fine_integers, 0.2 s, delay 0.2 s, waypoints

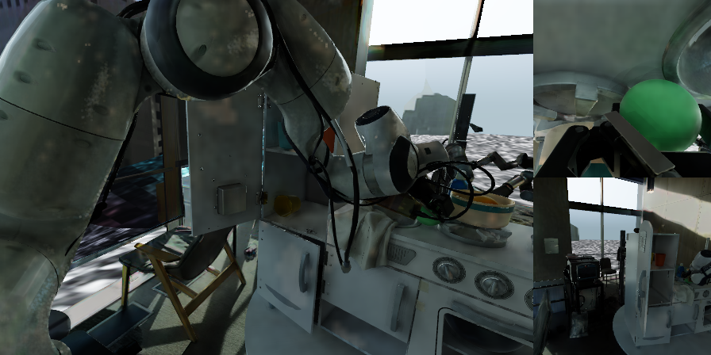R 688 -427 29, 57 -43 -70, 60 80 0, 70. Camera -73 -353 266, 86 46 -24, 48 -88 3
68805,-42673,2935,7522,22517,-3106,7006

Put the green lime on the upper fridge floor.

66971,-41394,7935,7565,22562,-3084,2966
